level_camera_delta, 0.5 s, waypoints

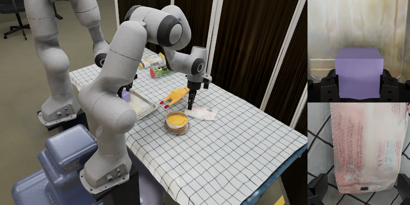R 214 828 1033, -7 98 -21, -28 -22 -94, 83. L -173 819 1123, 0 100 1, -72 1 -70, 41. Camera 862, 0 62 79, 100 0 0

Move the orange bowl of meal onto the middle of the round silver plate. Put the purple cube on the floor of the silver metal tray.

R500512500500500499500 L504508503498500500527
